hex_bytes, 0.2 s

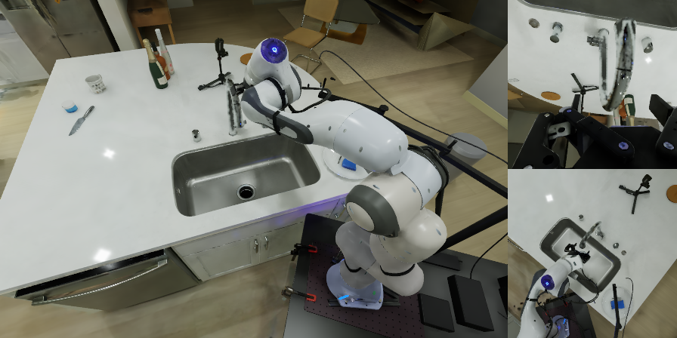R -29 550 799, -23 76 61, -91 5 -41, 89. Camera 978, 0 80 60, 100 0 0

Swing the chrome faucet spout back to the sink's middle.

7FE805801800800800003
